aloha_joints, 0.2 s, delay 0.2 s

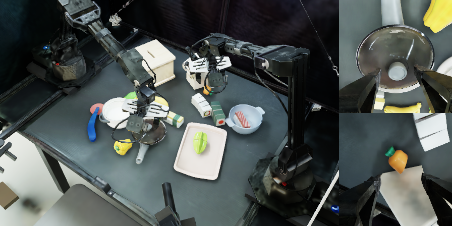R joints -27 21 2 -8 60 -155, 232 -58 83, 16 5 -99, -68 73 -7, 55. L joints -10 28 -6 0 67 59, -75 3 66, 0 0 -100, -35 94 0, 44. Camera -605 -449 915, 55 37 -75, 57 -82 1
[-0.182, 0.481, -0.104, -0.002, 1.172, 1.030, 0.71, -0.470, 0.372, 0.028, -0.140, 1.040, -2.706, 0.90]

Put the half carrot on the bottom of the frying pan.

[-0.180, 0.496, -0.097, -0.001, 1.157, 1.019, 0.73, -0.539, 0.285, 0.187, -0.024, 0.848, -2.510, 0.92]
